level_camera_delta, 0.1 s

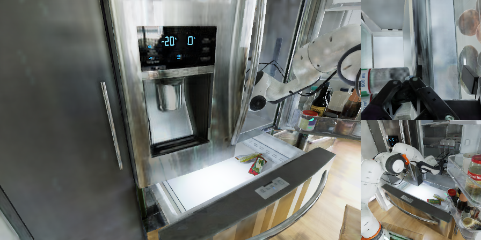R 292 321 1029, -9 18 98, 4 98 -18, 57. Camera 747, -1 43 90, 100 2 0

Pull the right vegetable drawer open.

R500516512494499502499
